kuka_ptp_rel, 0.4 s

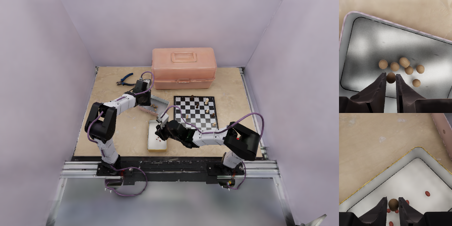R joints 64 91 39 26 5 12, 195 75 84, 47 75 -46, 80 -59 -15, 14. L joints -21 105 67 -14 -1 -15, 409 138 52, 56 -21 -80, -15 -98 16, 13. Camera -161 12 962, 48 -1 -88, -1 -100 1

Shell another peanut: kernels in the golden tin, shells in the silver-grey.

R: PTP_REL {A1 -0.22, A2 0.38, A3 -0.22, A4 0.49, A5 -0.50, A6 0.40}
R: GRIP(11.3)
L: PTP_REL {A1 -0.04, A2 0.02, A3 0.14, A4 -0.28, A5 -0.16, A6 0.06}
L: GRIP(9.8)
